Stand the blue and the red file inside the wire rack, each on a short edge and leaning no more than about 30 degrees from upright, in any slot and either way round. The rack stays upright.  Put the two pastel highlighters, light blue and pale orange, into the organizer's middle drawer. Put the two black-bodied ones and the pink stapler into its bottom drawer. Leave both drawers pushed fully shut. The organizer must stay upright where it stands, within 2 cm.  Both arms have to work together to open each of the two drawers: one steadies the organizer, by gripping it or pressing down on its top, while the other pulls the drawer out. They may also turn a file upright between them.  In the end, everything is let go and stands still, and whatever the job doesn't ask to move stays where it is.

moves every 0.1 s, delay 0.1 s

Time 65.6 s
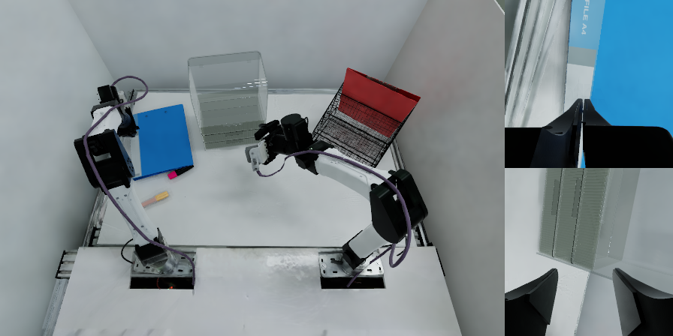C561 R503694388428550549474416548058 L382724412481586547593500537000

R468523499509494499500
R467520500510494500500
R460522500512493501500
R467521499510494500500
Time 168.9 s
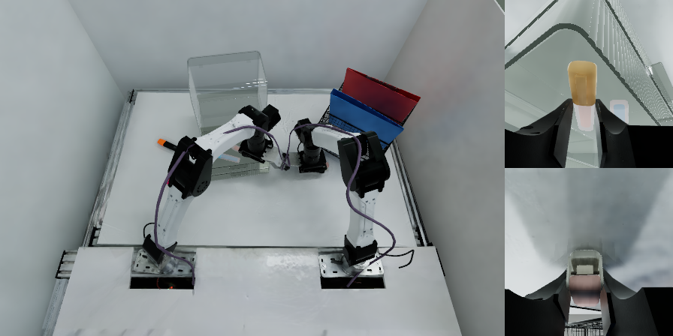C561 R566741381515599502491499600026 L496723387503600509454510412021

L507501496
L506499496
L506497497
L505496497
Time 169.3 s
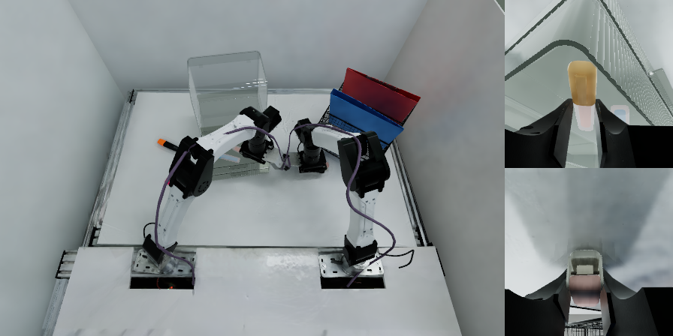C561 R566741381515599502491499600026 L496724387502600509453509412021

L505496497
L505496497
L503496498
L501496499
L500496500
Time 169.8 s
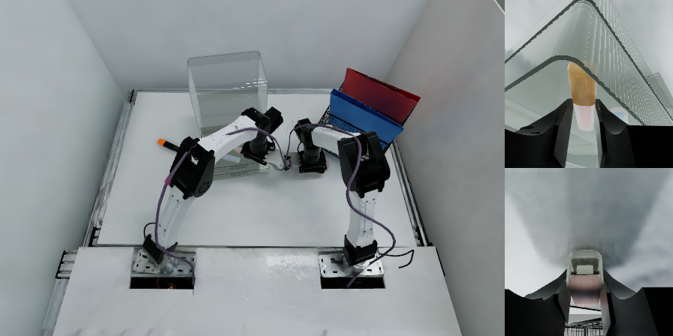C561 R566741381515599502490499600026 L498724386503600509452509413021

L499496501
L499497501
L499497501
L499497501
L500497501
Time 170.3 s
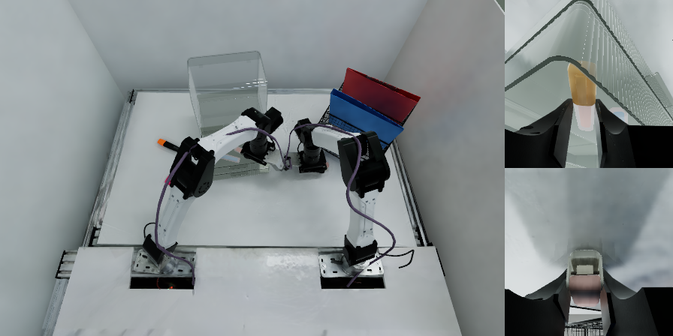C561 R566741381515599502490499600026 L498724386502600509451509413021

L500497501
L500497501
L500498501
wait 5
L499499500501500499515
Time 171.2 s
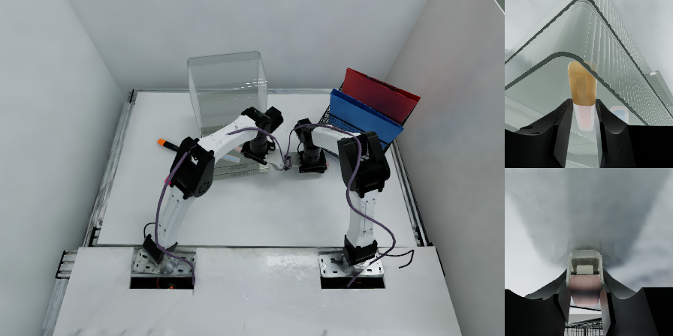C561 R566741381515599502490499600026 L498723386502600509451509413021

L500498500501500499515
L499491500501500500513
L499485500
L497471501
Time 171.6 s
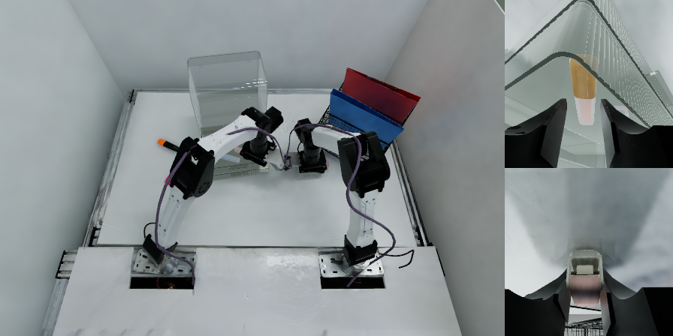C561 R566741381515599502490499600026 L498723386502600509451509413034

L495459502
L492455501502497498500
L489459497503494499500
L485471492506489499488
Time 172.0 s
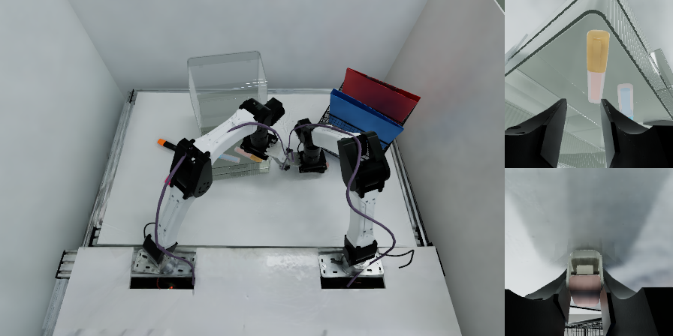C561 R566741381515599502490499600026 L499712388505599513452513413034

L485476492510484497488
L485483488515480496482
L489488486519479495490
L489492482523479496487
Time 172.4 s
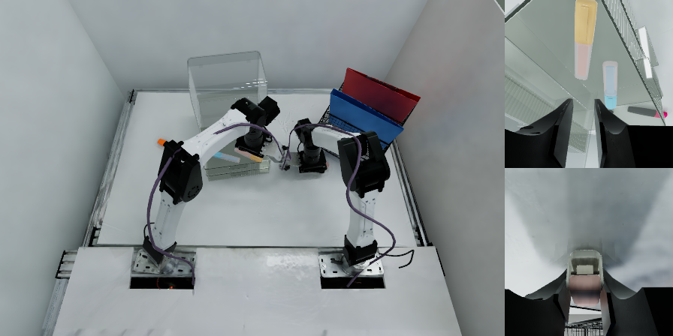C561 R566741381515599502490499600026 L491707383501598521465520409015

L490493479526479496493
L485493478527479494488
L480492479527478493494
L485492490522482493500
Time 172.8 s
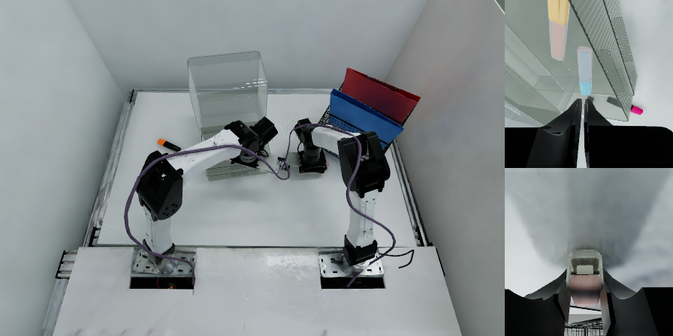C561 R566741381515599502490499600026 L485706372497592539478538410000

L484498490522481491500
L483505488522480490500
L484510488517484493500
L486513490518485492500
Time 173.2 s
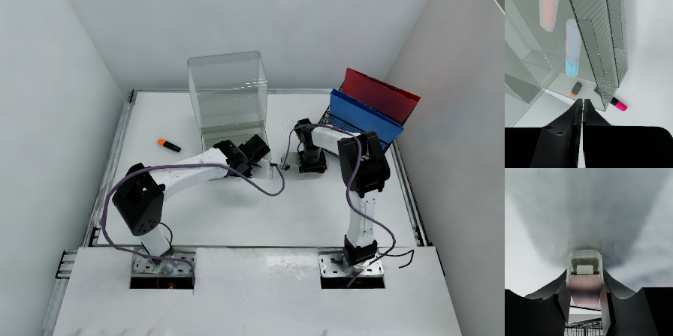C561 R566741381515599502490499600026 L477708365493585552492552415000

L489518495521484490500
L491518496517487492500
L494523500516489494500
L500522508516490493500
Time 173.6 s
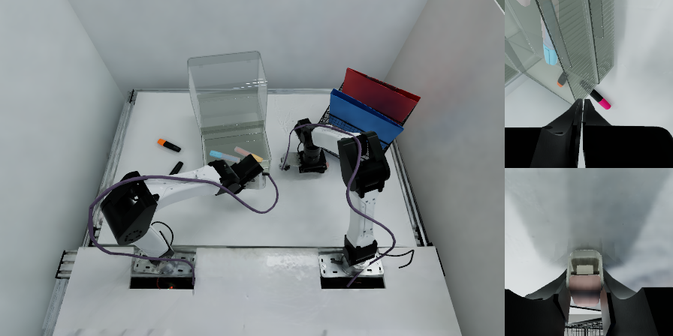C561 R566741381515599502490499600026 L473714362490579561502561421000

L500525514513492494500
L499525519510494496500
L501517529507496496500
L499512536506497497500
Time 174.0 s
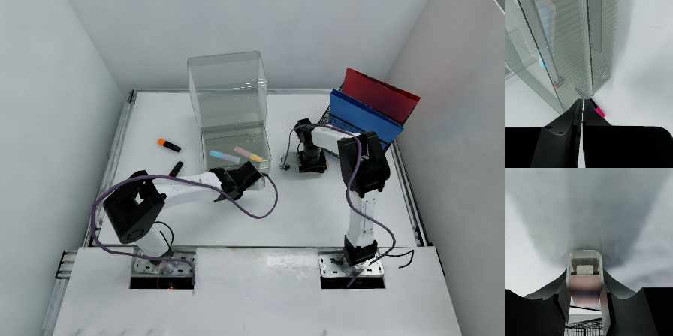C561 R566741381515599502490499600026 L473720365491574567508567427000

L494507544505498499500
L497505549503500499500
L500502554503501499500
L502500558504501498500
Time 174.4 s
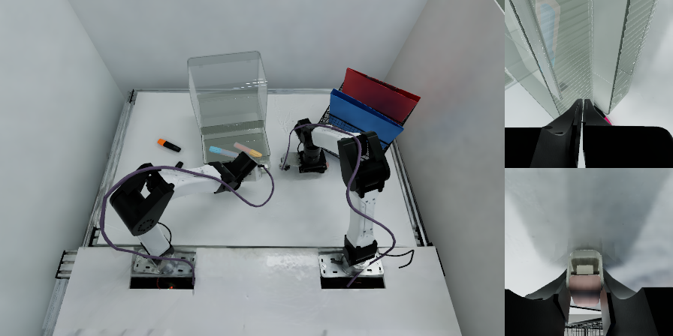C561 R566741381515599502490499600026 L469722376487573567510568427000

L504500545504502497500
L504500543504502497500
L505499541503503497500
L505499541503502497500
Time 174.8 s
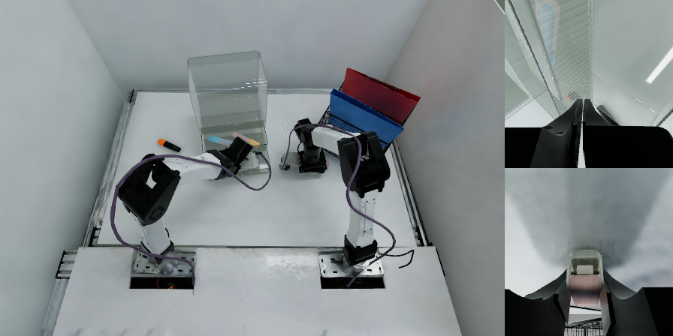C561 R566741381515599502490499600026 L467722387487573567509568427000

L505500540504502497500
L505500534504502497500
L506500530504502497500
L506500528504501496500
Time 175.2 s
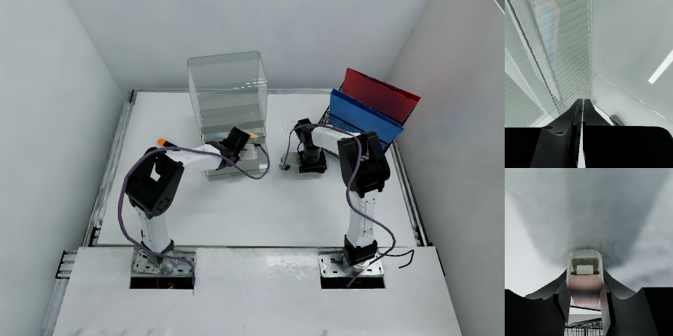C561 R566741381515599502490499600026 L466722394487573567508568427000

L506500524504501496500
L506500522504501496500
L506500521504501497500
L506501522504501497500
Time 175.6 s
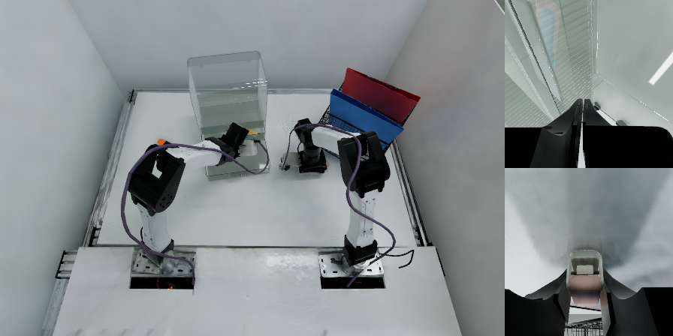C561 R566741381515599502490499600026 L466721398488574567508568427000

L505501523504500497500
L505501521504500497500
L505501518504500496500
L505501514504501497500
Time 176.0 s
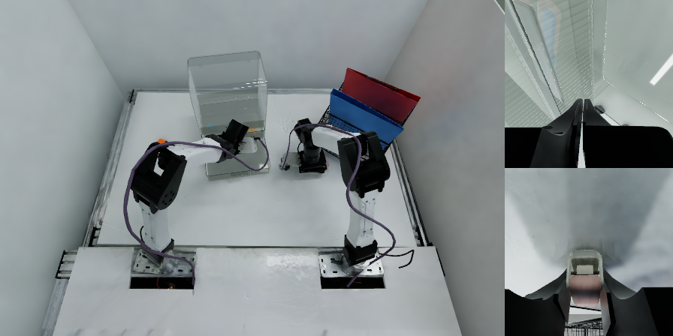C561 R566741381515599502490499600026 L466721401488573567508568427000

L505501513504501496500
L505501512504500496500
L505501512504500496500
L505501511504500497500
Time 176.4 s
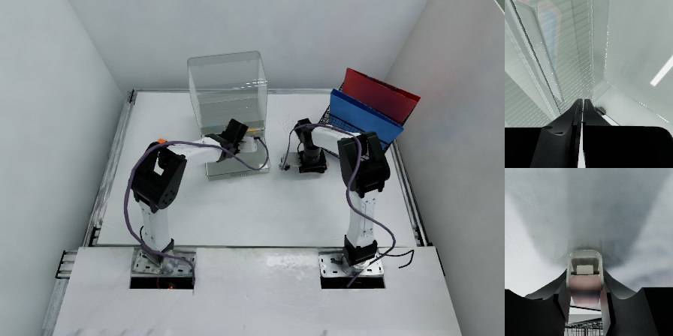C561 R566741381515599502490499600026 L466721401489573568509569428000

L505501509503500498500
L503500506
L502498503
L501498502
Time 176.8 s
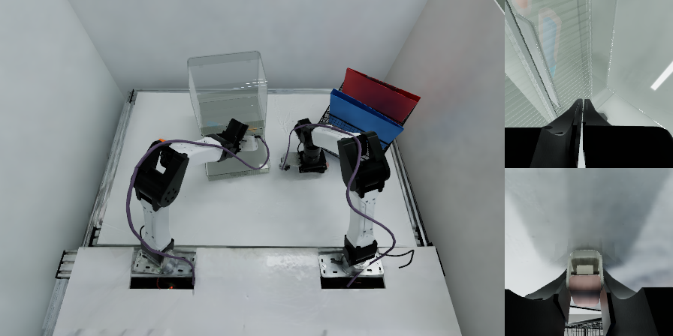C561 R566741381515599502490499600026 L467722403490572569509570429000

L501498502
L501498504
L500498507
L500497507
L500497506
L500497505
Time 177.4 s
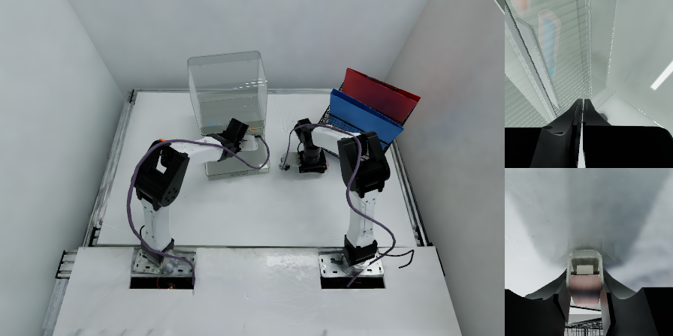C561 R566741381515599502490499600026 L467722404490572569509569429000

L500497505
L500497505
L500497505
L500497504
L500497504
R498485498501498500490 L501496498
R496471495501496499490 L501496492
R495464494501496499490 L502495489
R492452487500493499490 L502495484501500498500
R489443480499491498490 L501494479
R487442477498490497490 L500493476501499498500
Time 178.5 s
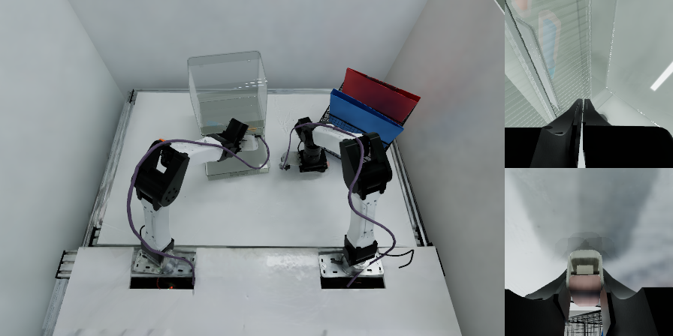C561 R565735380515599503487499599026 L467723403490571569510570429000

R484444471496489498490 L500492472500497495514
R484449466493489498490 L499493472499495493509
R484451461491488498490 L496494471498494492508
R479452462491485499490 L492494468497492489507
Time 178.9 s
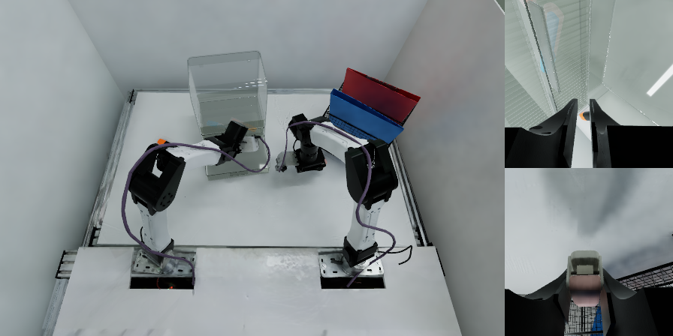C561 R558724374514599502477502597026 L468720400493570571517571432009

R475453464492482499490 L488495464495491486509
R477457469493483500490 L487497464495491487507
R473461476494481500490 L479497461493489485511
R470464483495480500490 L470499458492487485511
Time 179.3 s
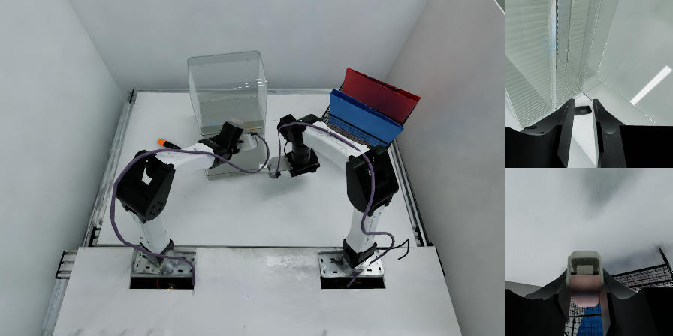C561 R549716368513599499462506592026 L467716395498569572531569435020

R475469487497482499490 L468503460491488488508
R471476493497481499490 L463503460491488488511
R471484497497481497490 L462505461490489488510
R471488501497482497490 L460509459489489488508
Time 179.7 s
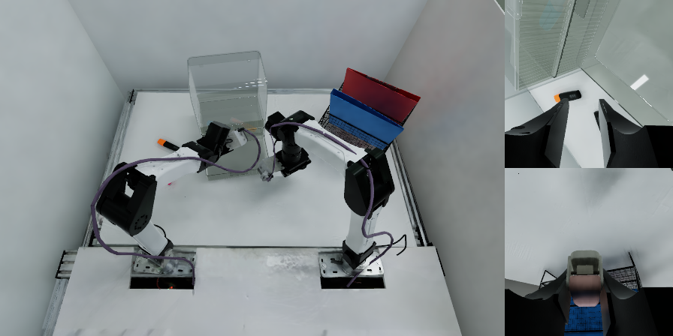C561 R538710369510599502446504584026 L458712389501571571548562438037

R467490505498482498490 L459509461490489488511
R468492507499482498490 L462509463490490487511
R466492510500482498490 L463512463490491486508
R477493504499486497490 L474513467490494490500
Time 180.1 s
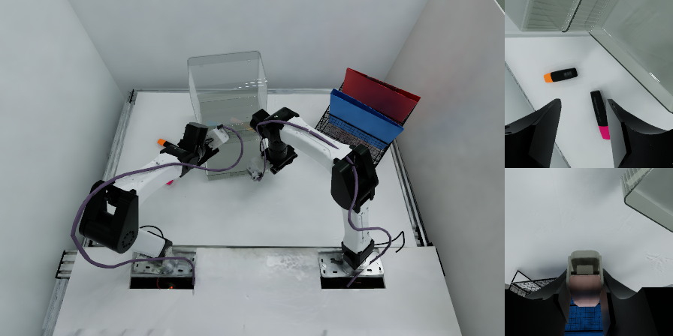C561 R526710375507600505433501574026 L445710384501571570563554444048

R477495505500486497490 L478514468490495490506
R477497507500486496490 L480515468491495489506
R470499513502485497490 L475516466490494486500
R476498508501488497490 L478515469491494489500
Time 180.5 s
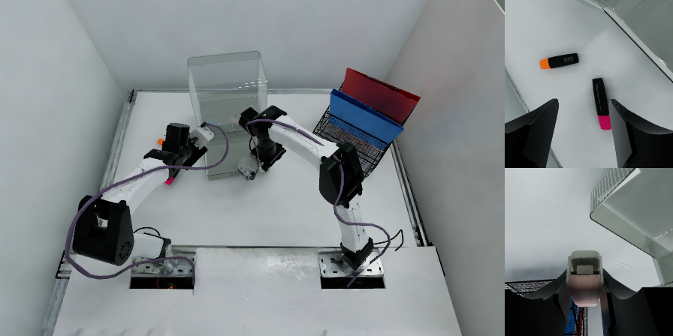C561 R516712380505600507425499566026 L436709381503572569572546449053

R477502507501488496490 L483513471492495488500
R477502510503488497490 L487515471492496486500
R471504516504487497490 L483517468491494484500
R480502509503489497490 L487516471491495487500
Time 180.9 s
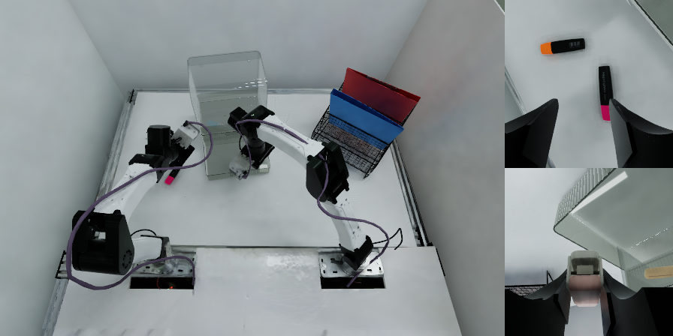C561 R507716385504599509418498558026 L427708378506571570581538455053

R481509509503490497490 L494520473491497487500
R484514507503491497490 L497526474491498487500
R484511509504492498490 L498527474491498488500
R487518506504493498490 L498529478492497490500
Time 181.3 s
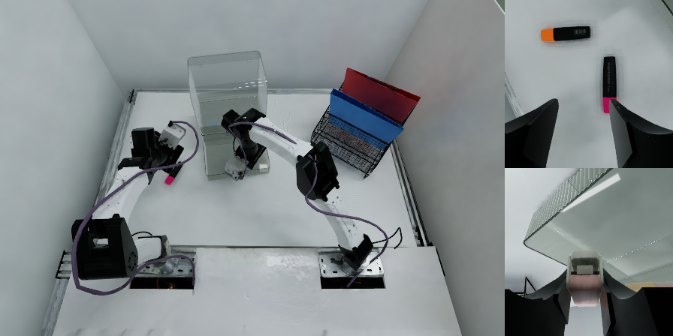C561 R502724388504599510414498552026 L422710375508572569586530459053

R493517501504495498490 L505528484493499491500
R497513499503496498490 L507527486494500492500
R503513495502497497490 L506527487494500493500
R504508494503497498490 L506527487494500494500
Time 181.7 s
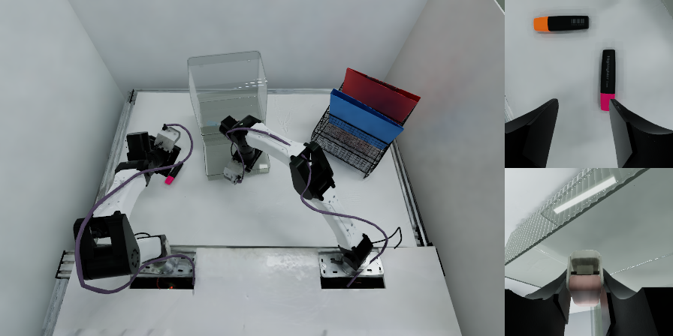C561 R500731389504599511413498549026 L421714375511572569588525460053

R506507493502498498490 L507525487494500495500
R506500493503498498490 L507523487494500496500
R503490497504498500490 L506521486494500496500
R503488496504498500490 L506520486494500496500
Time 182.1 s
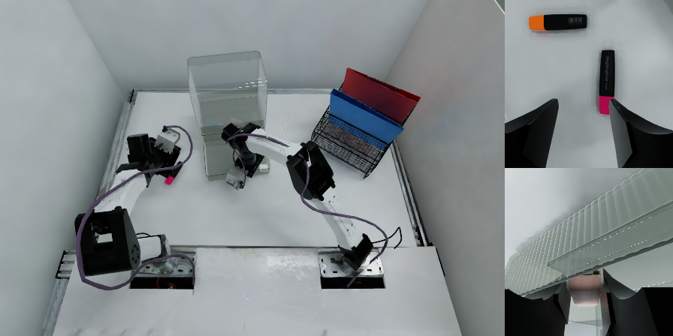C561 R501738388505599512413498548026 L421716376511571569588525460053

R505490493 L506520485494500496500
R506493492 L507520485493500496500
R507495491 L507520484493500496500
R507495491500499497490 L507519484493500496500
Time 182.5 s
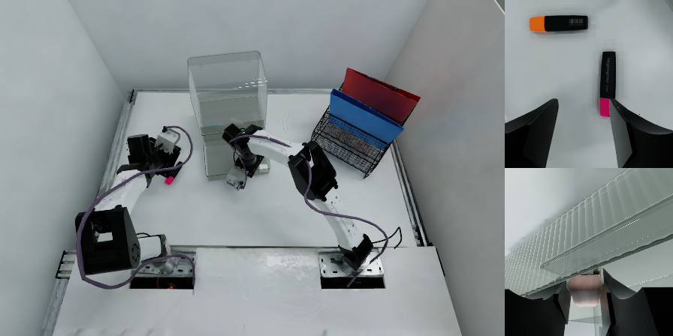C561 R501738389502599515412495548026 L421717376511571570589525461053

R508495490499499496490 L507518484493500496500
R508496490498499496490 L507518483493500496500
R509496489498499495490 L507518483493500496500
R509496489498499495490 L506516485493500496500
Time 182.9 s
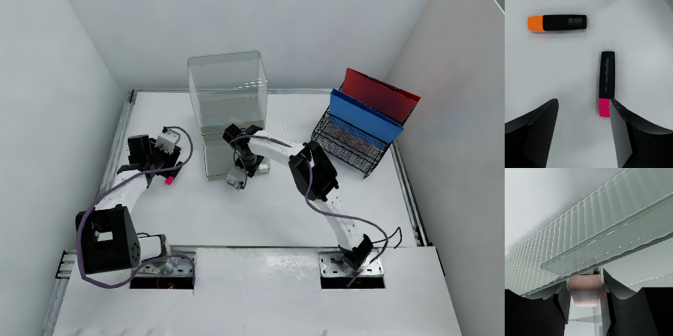C561 R501738389502599515412494548026 L421719375512572569589523461053

R509496489498499495490 L504510489495500497500
R508496490498499496490 L503505493497500498500
R507496491498499496490 L502504495
R507496491498499496490 L501503496
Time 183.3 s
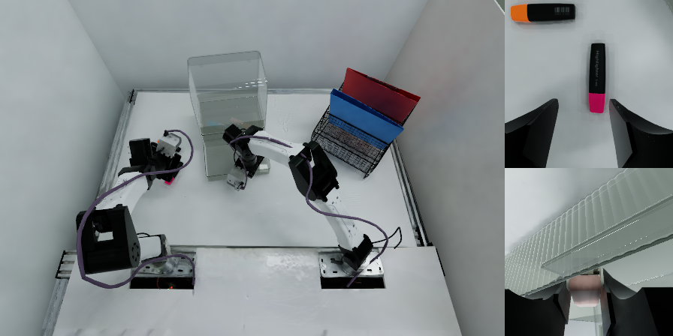C561 R501738388502599516412494548026 L423721372514574566590519460053

R507496491498499496490
R507496491498499496490
R506497492498500497490
R504497493498500498490
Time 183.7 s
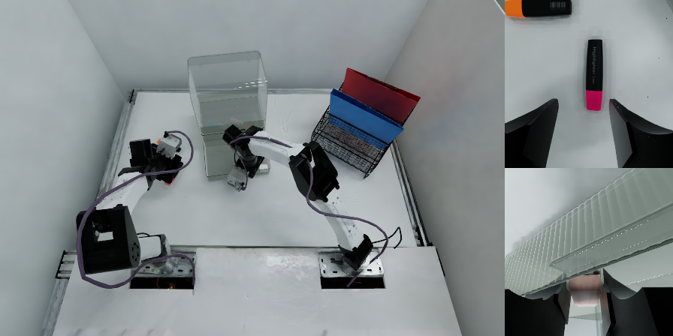C561 R502737388505599516412496547026 L423722372514574565590518460053

R502498494
R501499496
R499499497
R499500498
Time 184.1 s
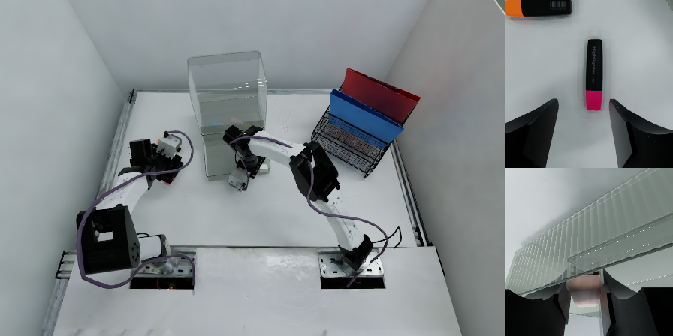C561 R503737387506599515412498547026 L423722372514574565590518460053

R498500498
R498500498
R498500498
R498500498
R498500498
R498500499
R498500499
R498500499
R498499499499500501516 L500511502
R498499499499500501516 L501524503500501501500
R498493499499500501514 L501533505
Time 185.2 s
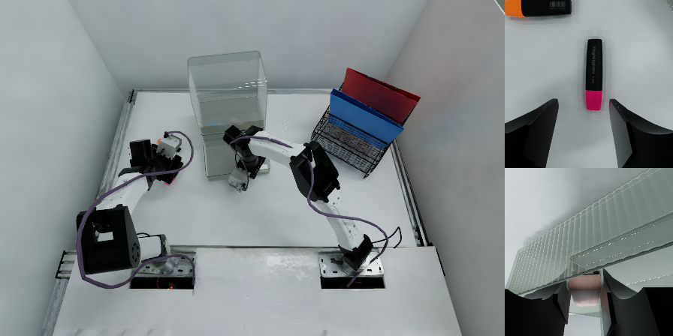C561 R503736387505599515412497547039 L423724371514574565590518460053

R500490500 L501534509
R497479503 L500525512
R493467507 L500516516505501501500
R493457513503501501500 L500510515505501501500
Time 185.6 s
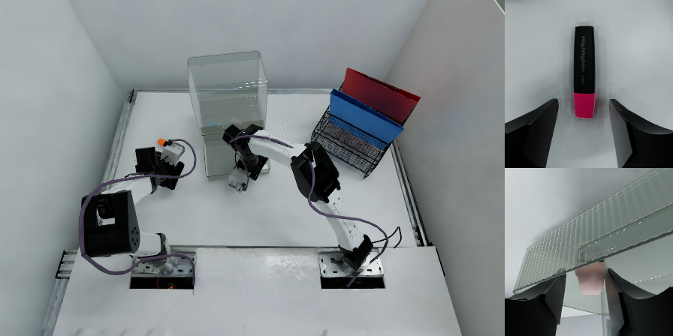C561 R503732383507599510412501547041 L423734371514577563590517459053

R495455519506502501500 L501508513504501501500
R515468517505506498500 L501506510503501501500
R531476515505510496500 L501505508
R530486516505509497500 L502504506
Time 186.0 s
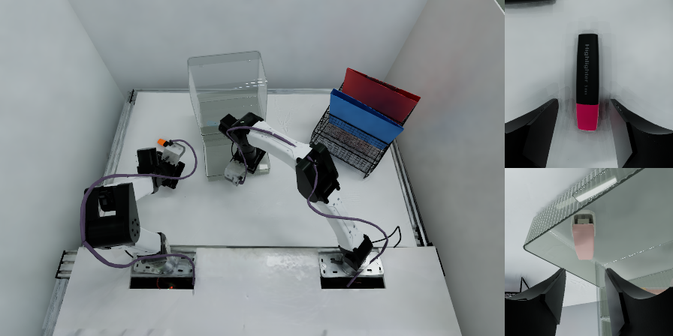C561 R503722383507599509412502548041 L423736373514575565590518460053

R536486518507511499505 L502504504
R541485521509513501505 L502505503
R547487521510515501500 L502505503
R547486524512515502500 L502505502
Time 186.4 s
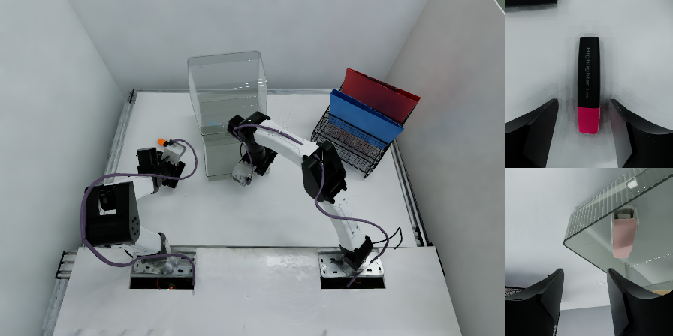C561 R516721379513599503418509557045 L423736374514574565590519460053

R544487526513514503500 L502505502
R543488525513513503500 L502504502
R544488525513511503505 L501504502
R544488526513510504505 L500502502
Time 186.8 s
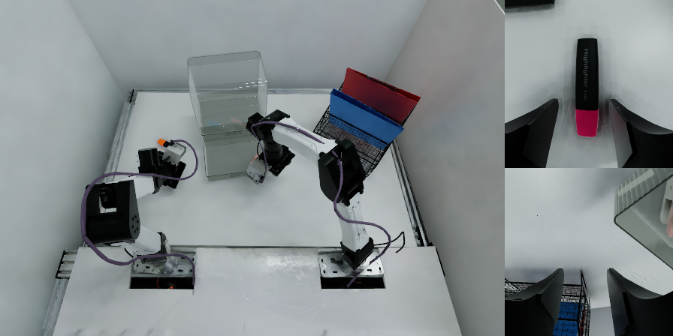C561 R530719378514599501426509567047 L423737374515574565589519459053

R542488526513509504500
R530489527513506503500
R524491528512504503500
R520494529512503502500 L499501499
